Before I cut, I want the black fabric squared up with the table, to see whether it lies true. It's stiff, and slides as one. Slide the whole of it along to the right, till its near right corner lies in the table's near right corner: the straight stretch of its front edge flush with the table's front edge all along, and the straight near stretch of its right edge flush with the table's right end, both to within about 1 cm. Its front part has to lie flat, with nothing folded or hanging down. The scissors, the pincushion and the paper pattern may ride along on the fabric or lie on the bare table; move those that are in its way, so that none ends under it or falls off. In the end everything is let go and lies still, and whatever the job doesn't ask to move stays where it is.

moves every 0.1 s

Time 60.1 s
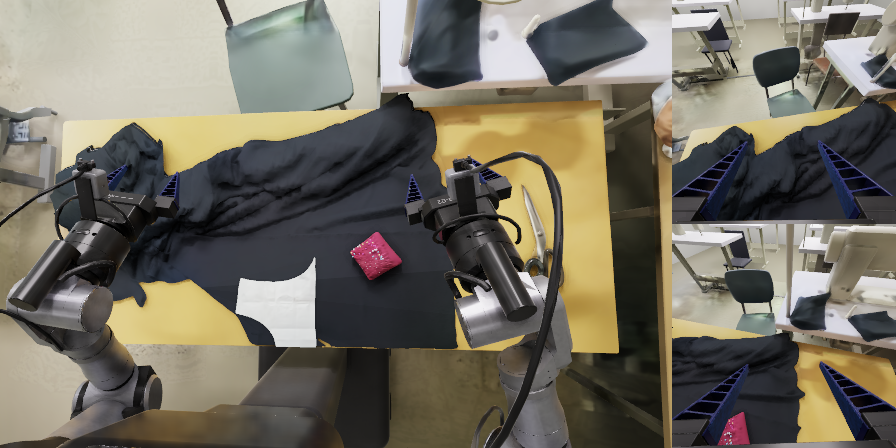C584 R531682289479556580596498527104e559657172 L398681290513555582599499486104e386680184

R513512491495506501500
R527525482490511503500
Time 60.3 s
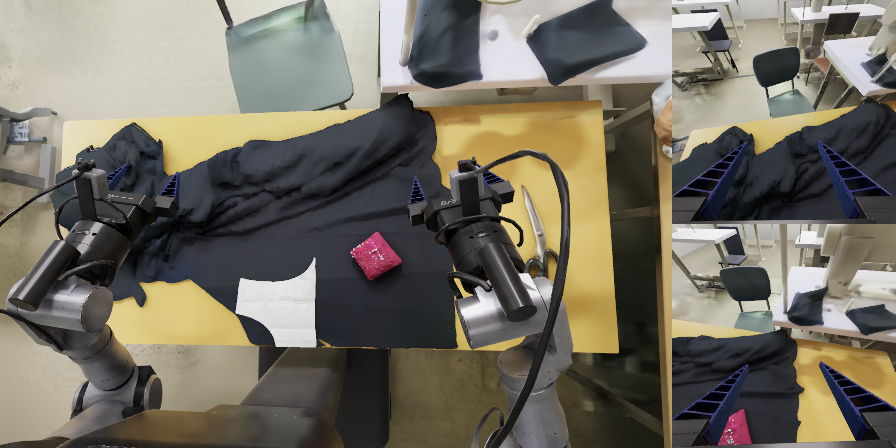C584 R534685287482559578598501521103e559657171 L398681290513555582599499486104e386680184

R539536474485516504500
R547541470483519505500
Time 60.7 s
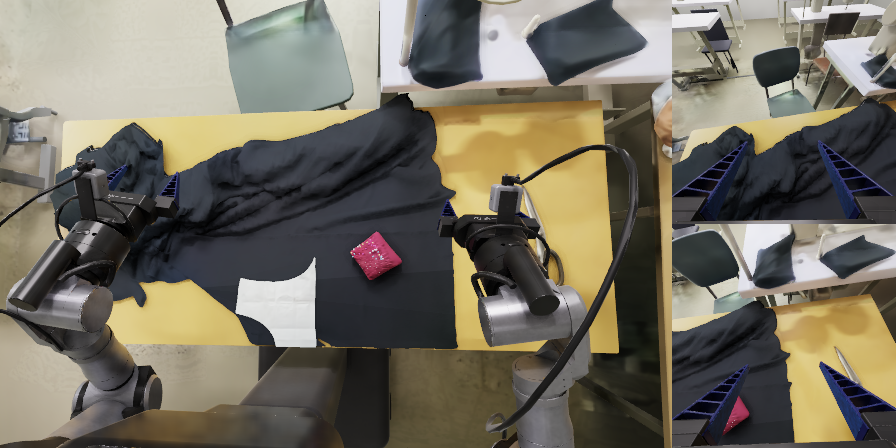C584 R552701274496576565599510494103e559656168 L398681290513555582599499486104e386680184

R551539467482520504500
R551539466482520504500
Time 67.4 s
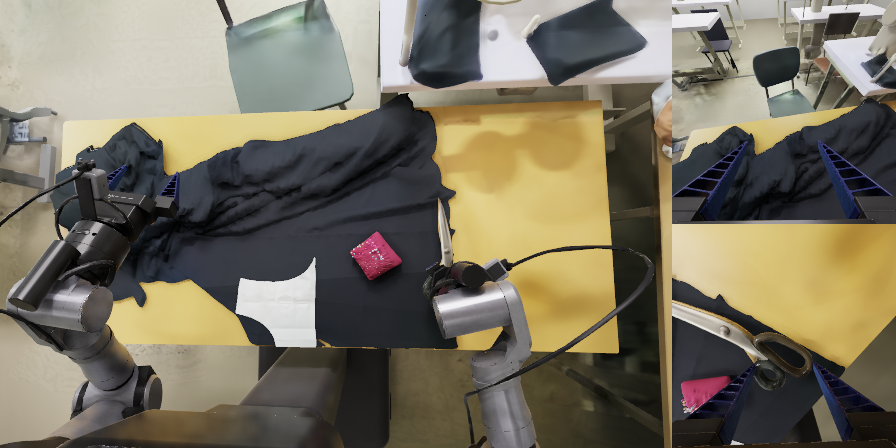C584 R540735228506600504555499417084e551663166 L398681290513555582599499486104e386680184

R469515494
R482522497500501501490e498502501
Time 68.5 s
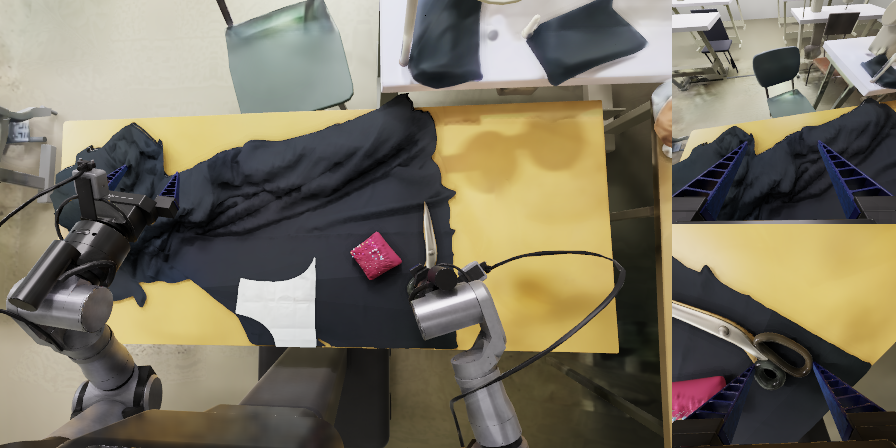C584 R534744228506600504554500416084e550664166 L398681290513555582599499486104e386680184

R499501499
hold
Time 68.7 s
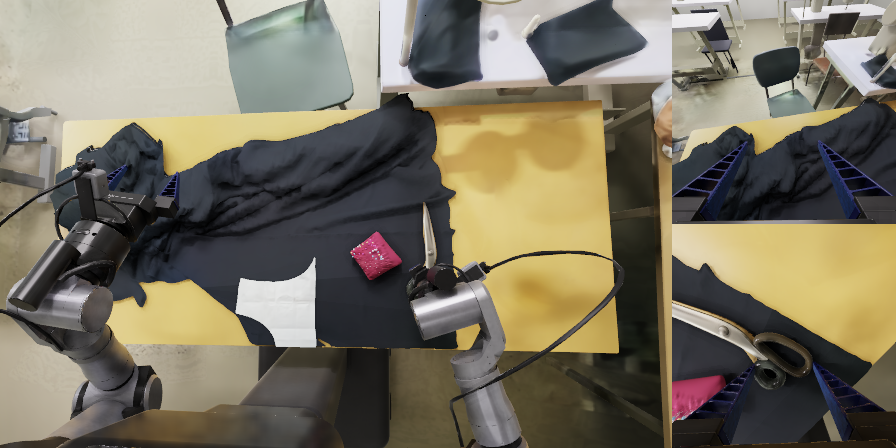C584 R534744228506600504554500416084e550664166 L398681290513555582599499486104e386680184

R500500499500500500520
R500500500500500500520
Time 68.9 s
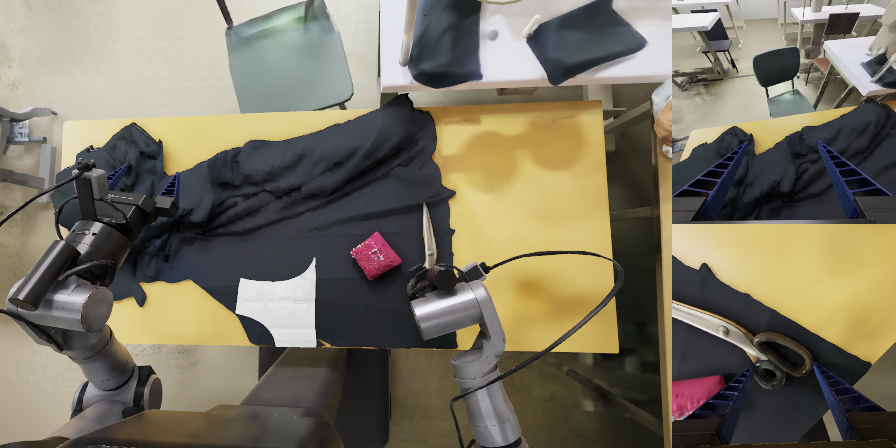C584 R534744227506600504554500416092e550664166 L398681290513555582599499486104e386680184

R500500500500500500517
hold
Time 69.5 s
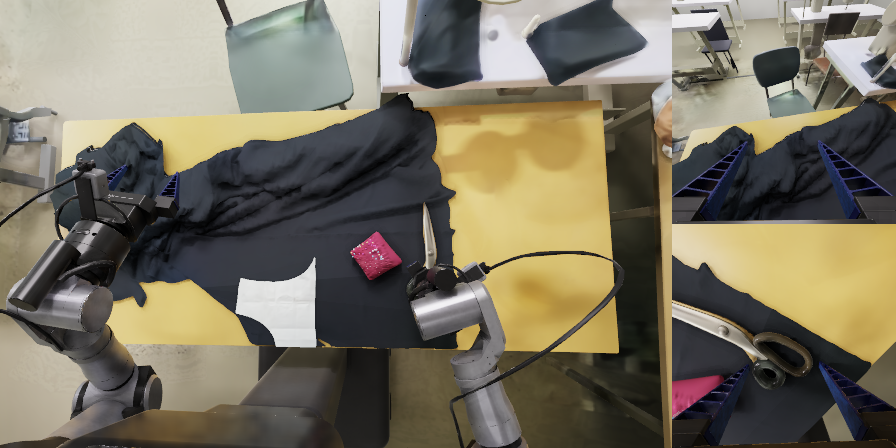C584 R533743227505600503554500416102e550664166 L398681290513555582599499486104e386680184

R500471500
R502478503
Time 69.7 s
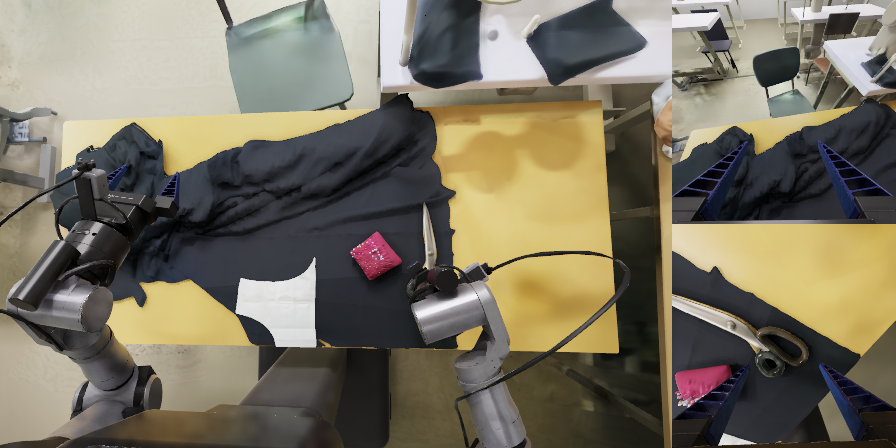C584 R533738227505600503554500416102e551663166 L398681290513555582599499486104e386680184

R501493502e506495502
Re504496502
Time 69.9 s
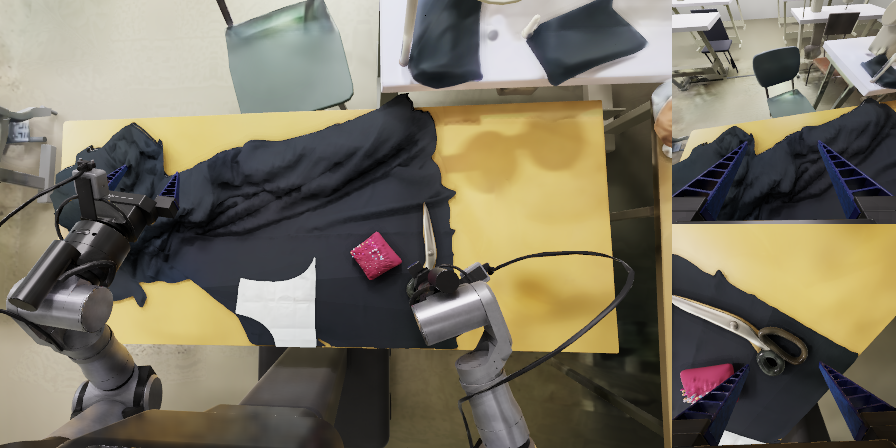C584 R533737227505600503554500416102e552663166 L398681290513555582599499486104e386680184

hold
hold
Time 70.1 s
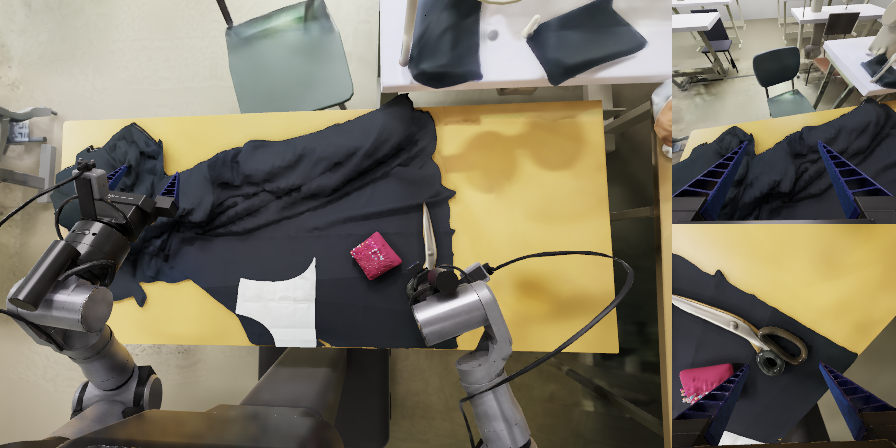C584 R534737227505600503554500416102e552662166 L398681290513555582599499486104e386680183

R501499496500502500460 L482506500500495498460
R501498491500503500460 L465511499500489496460
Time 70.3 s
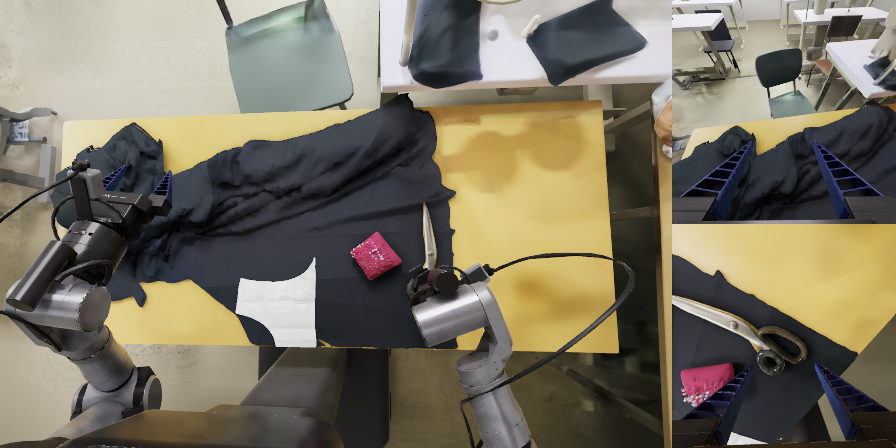C584 R533736226505600503553500415080e552662165 L393682290510555583599497490080e385680182

R501499485500506500460 L447519497499483494460e481497482
R502499483500508501460e507489486 L440521497499481492460e475495482
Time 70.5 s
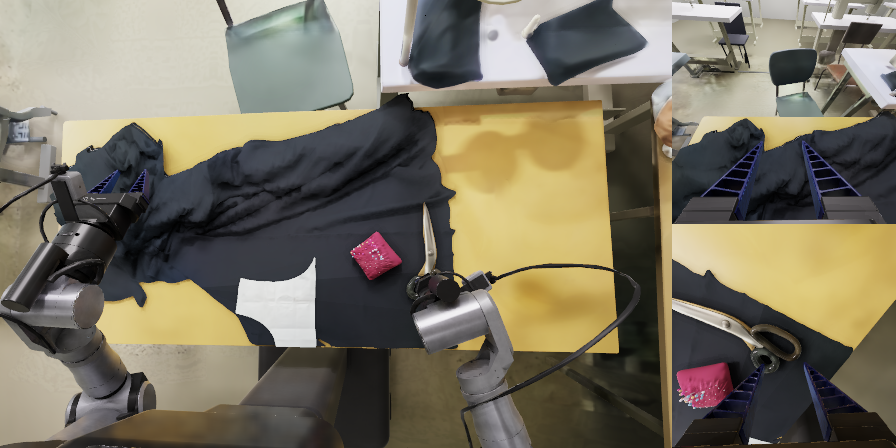C584 R534736223505600503549500413051e553661162 L383686290502554584600491503050e382680179

R501499481499509501460e508487484 L433524497498481493460
R503499479499509501460 L435523497498481493460
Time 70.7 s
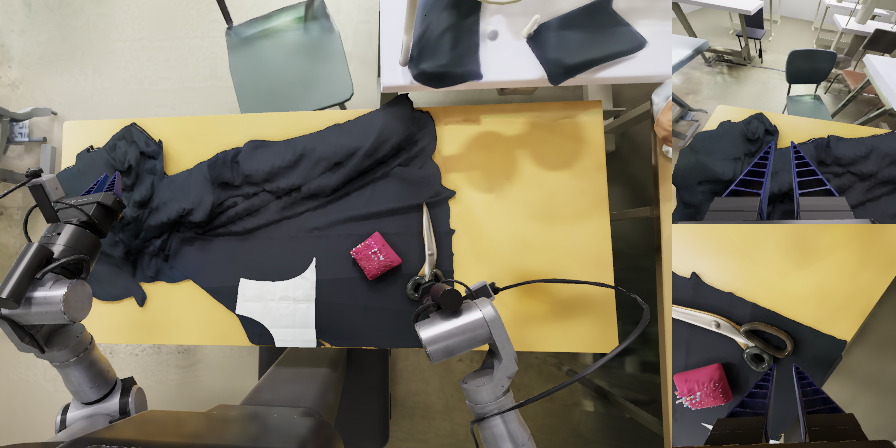C584 R534736220505600502543500410019e554659159 L369690290494555583598486517018e379679176

R501500478500510501473 L435522497498480493475
R502500478500511501489 L435522497499480492492e480494497
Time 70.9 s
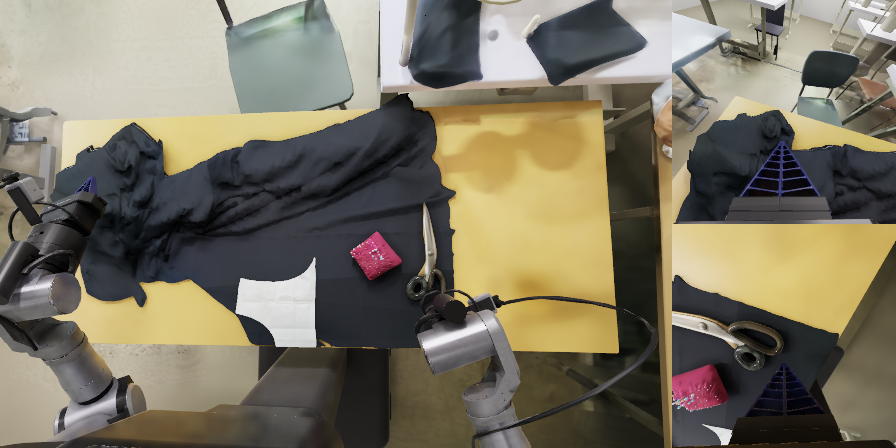C584 R534736215504600502536501407000e553657154 L356695290485557581593481531000e378679176

R501500478499510501500 L436521498500480492500e476493499
R502500478499510501500e499489479 L434523496498481494500
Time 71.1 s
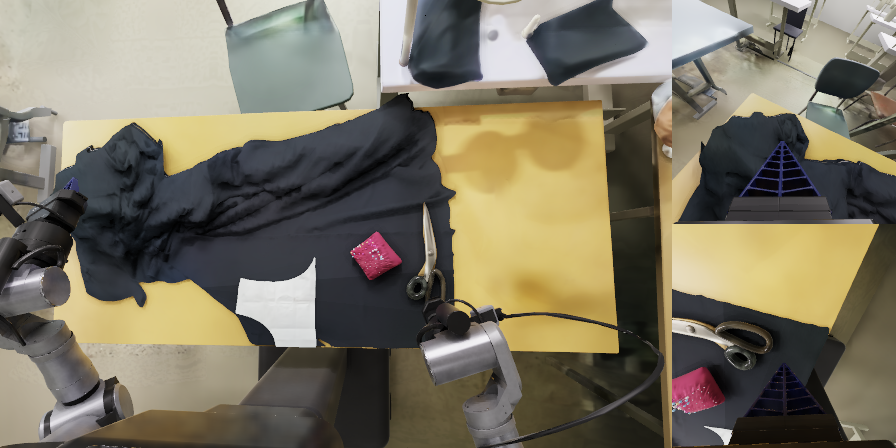C584 R534736211503600501529500404000e552656150 L343699289477558578587476544000e373677176

R502500478500511502500e498488478 L436523496498480493500
R503500478500510501500 L435519499499480493500
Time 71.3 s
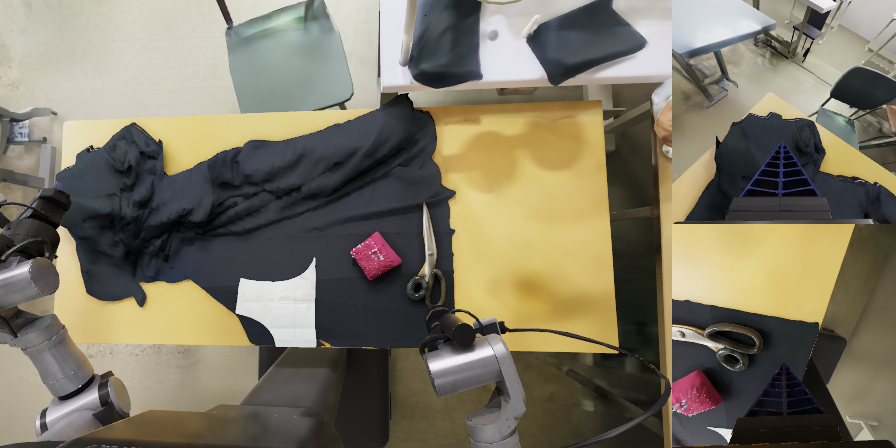C584 R535736206502600501522501402000e551654145 L330704289469561573578473556000e371677179

R502500479499510501500 L437520499500481492500e485493519
R501501480499510501500 L436520498500480492500e483490522
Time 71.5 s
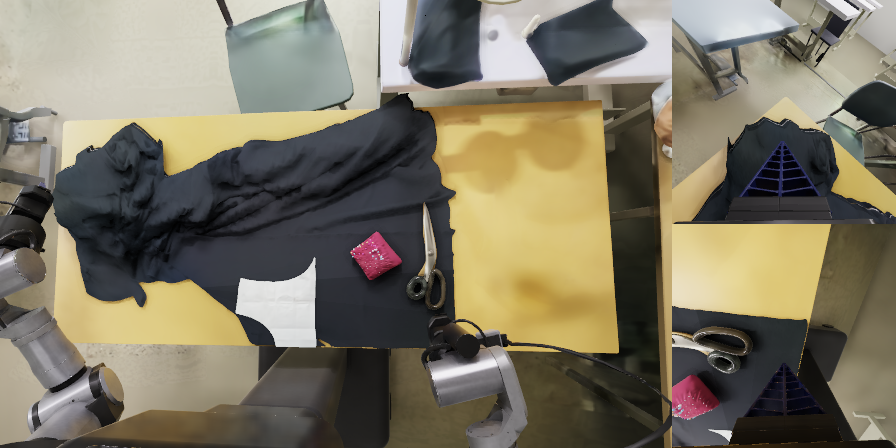C584 R535736202501600500515500401000e550652141 L317708288463563568568468566000e369675184

R501502482500509501500 L438527497499480493500
R501502484500508501500 L442531499499481493500
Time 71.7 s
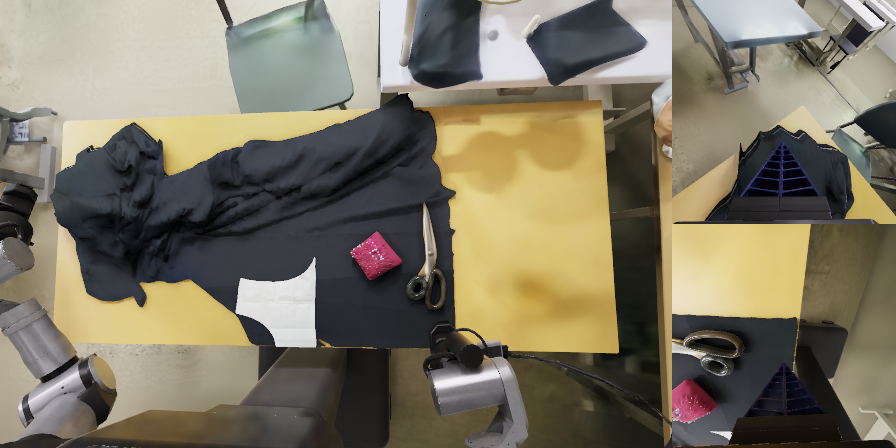C584 R535736199501600500509500400000e548651137 L304713288456565562556466575000e366673189

R501502486499507501500 L454539499499482492500
R501502488499506500500 L462543499499482492500
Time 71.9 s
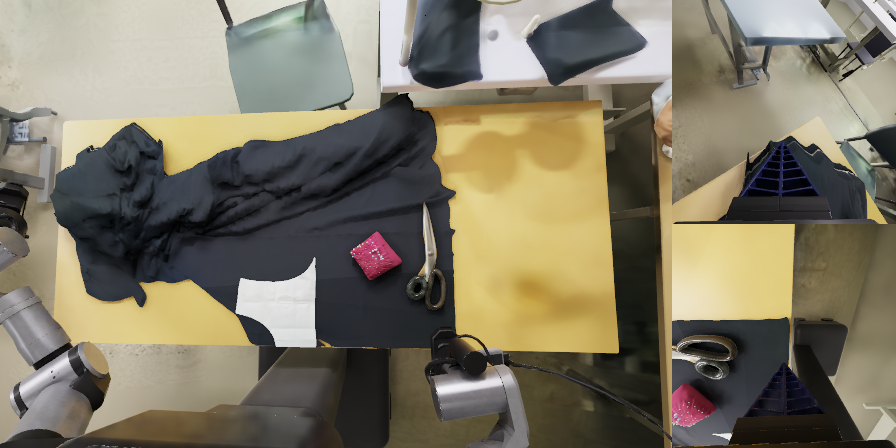C584 R535737196500600500504500400000e546650135 L295721288452568556544464582000e365671195

R501502490500505500500 L479540500499489495500
R501502491500504501500 L488532500500496498500
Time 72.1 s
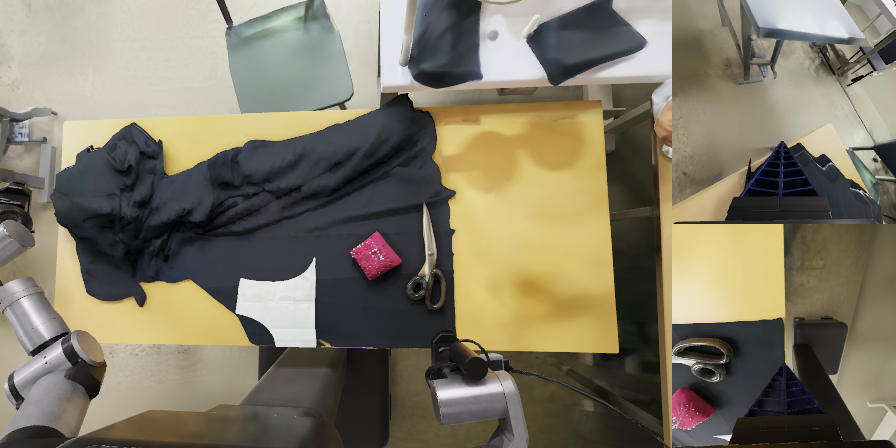C584 R535737195500600500501500400000e545649133 L291729288450569553538463585000e364669200

R501501494 L495519499
R501500498 L498506499
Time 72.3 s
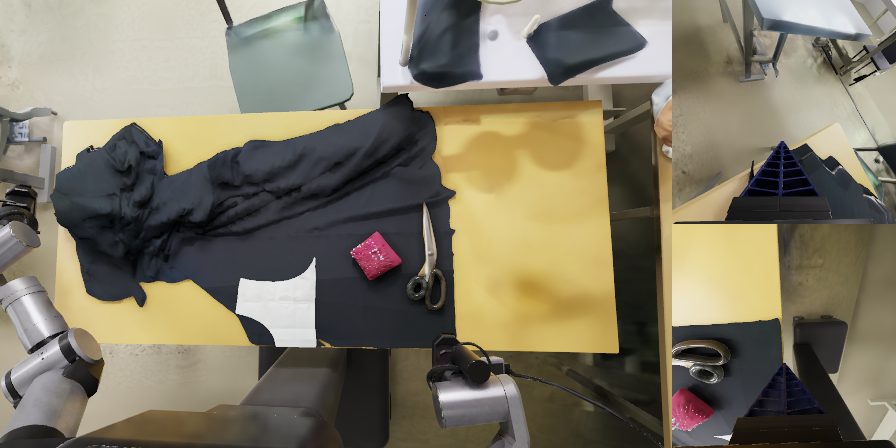C584 R535737194499600500500500400000e545648132 L290732287451570552537463585000e363668201

L499498502
L499498501
L499498501
L499498501
L499498501
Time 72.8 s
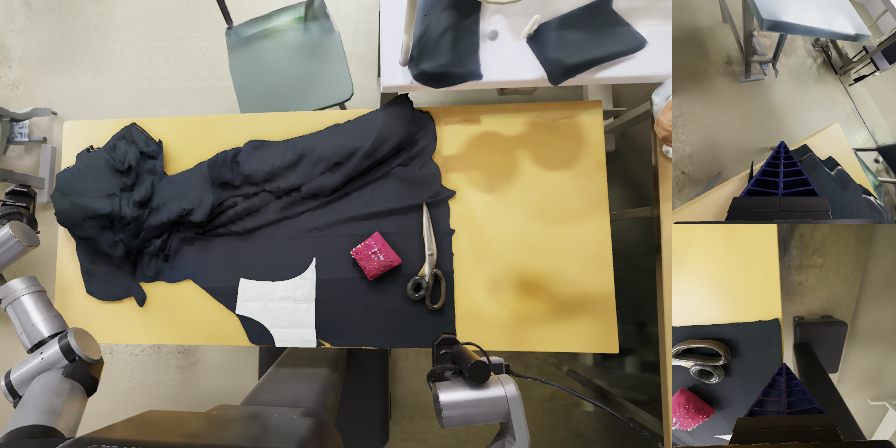C584 R535737194499600500500500400000e545648132 L290732288450570552537463585000e363668201

hold
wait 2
R502505493 L502508492
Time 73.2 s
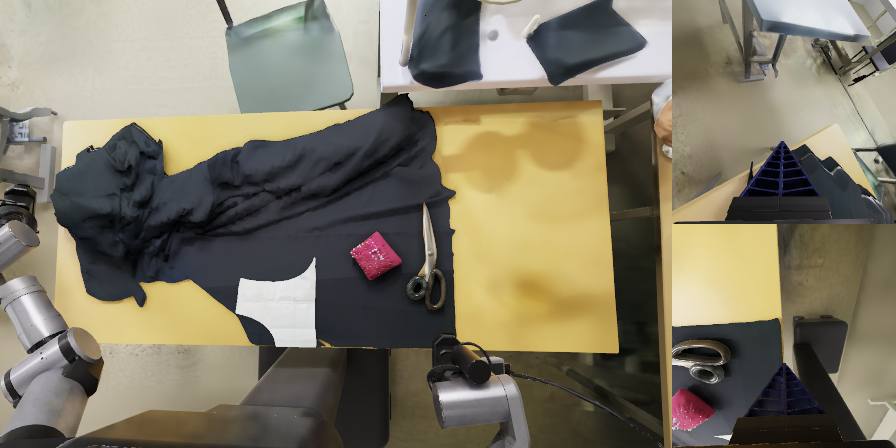C584 R535738193499600500500500400000e545648132 L290732288450569553537462585000e363668200

R504510488 L504516484
R505515487 L507528481
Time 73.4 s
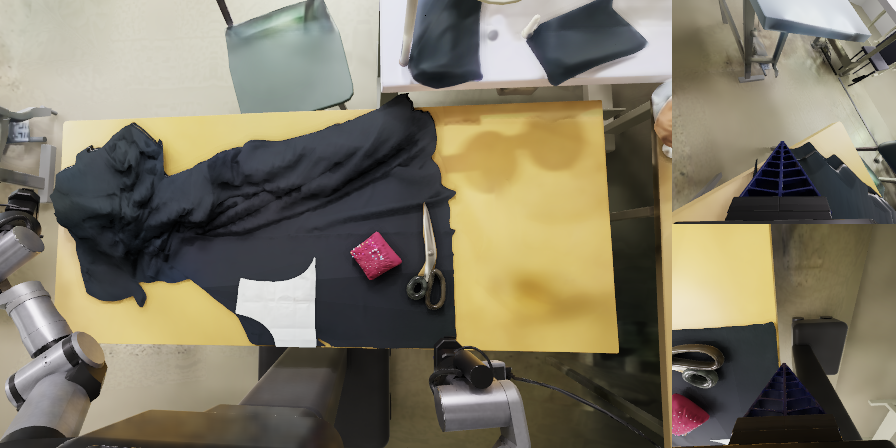C584 R537740191499600500500500400000e544647130 L291735285450569553537462585000e364670198

R504517491 L507529486
R502516496 L515521492
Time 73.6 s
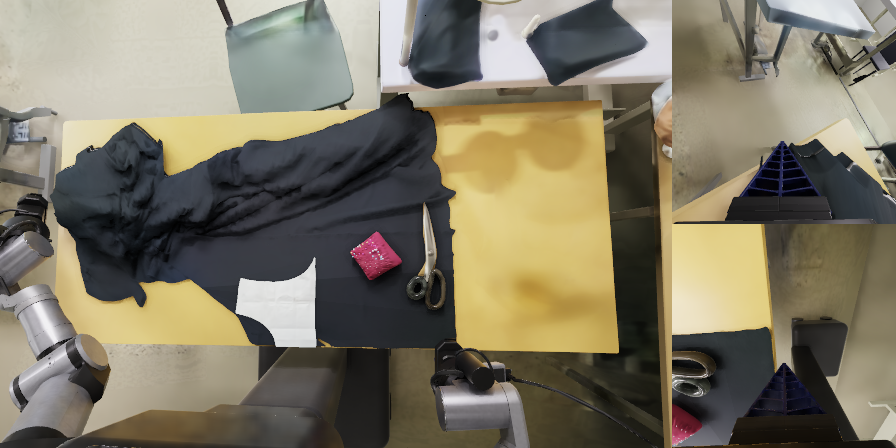C584 R537743190499600500500500400000e543648130 L292740283450569553537462585000e366671197

R501514499 L522515494
R506508502 L524507500
